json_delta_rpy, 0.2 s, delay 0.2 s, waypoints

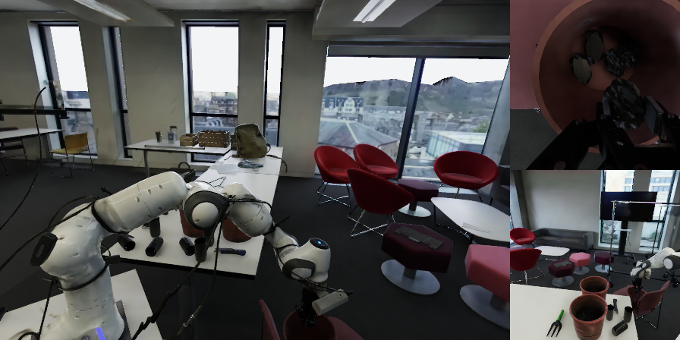R 666 -243 -85, -1 2 -100, -100 9 1, 37. Camera 38 -740 735, 56 78 -28, 82 -57 3

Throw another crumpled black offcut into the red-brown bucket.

{"arm": {"position": {"x": 3.6, "y": -12.3, "z": -12.0}, "rotation": {"roll": -1.2, "pitch": -0.3, "yaw": 0.1}, "grip": 0.74}}
